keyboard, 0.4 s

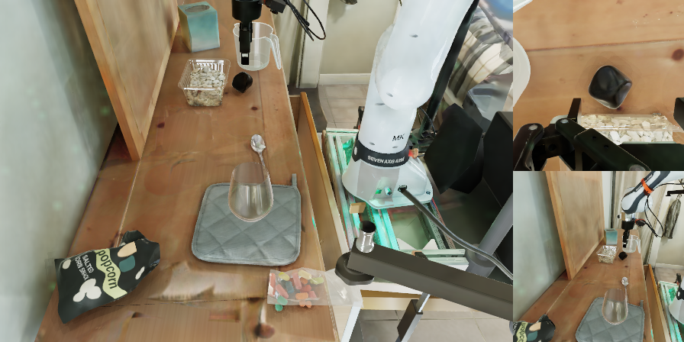R -30 497 1048, -2 100 -1, -2 -1 -100, 86. Camera 610, 0 67 75, 100 0 0

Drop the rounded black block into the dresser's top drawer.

> s1
